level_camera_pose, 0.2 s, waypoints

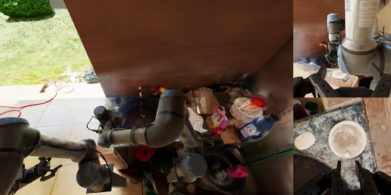R -305 921 385, 0 100 0, -98 0 18, 30. L -532 764 148, 83 0 56, 56 -1 -83, 87. Camera 972, -1 78 62, 100 2 0
R424730346500600500402500518030 L367691287583500556556499417087

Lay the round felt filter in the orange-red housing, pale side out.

R423735344500600500402500518030 L367691287583500556556499417088
